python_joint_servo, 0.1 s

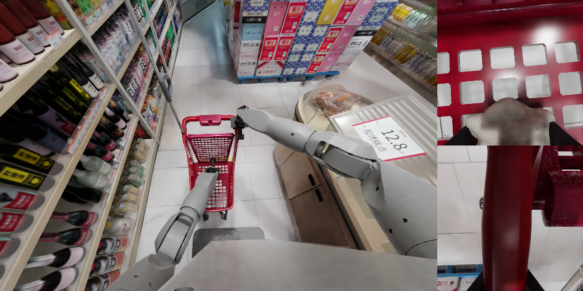R joints -58 -24 79 64 69 34 49, 740 -71 708, 39 1 -92, 0 100 2, 24. L joints 13 3 -25 -44 24 30 -13, 555 99 389, 40 -3 -91, -8 -100 0, 54. Torso joints -367. Base. Camera 157 60 1414, 53 -1 -85, -3 -100 -1
right.servo_j([-1.004, -0.417, 1.387, 1.112, 1.199, 0.592, 0.850])
right.gripper.move(0.024)
left.servo_j([0.233, 0.050, -0.440, -0.769, 0.427, 0.526, -0.227])
left.gripper.move(0.054)
torso.move(-0.367)
base.move(0.000, 0.000, 0.000)

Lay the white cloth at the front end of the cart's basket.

right.gripper.move(0.014)
left.servo_j([0.217, 0.051, -0.440, -0.809, 0.427, 0.552, -0.240])
left.gripper.move(0.048)
base.move(0.000, 0.000, 0.001)
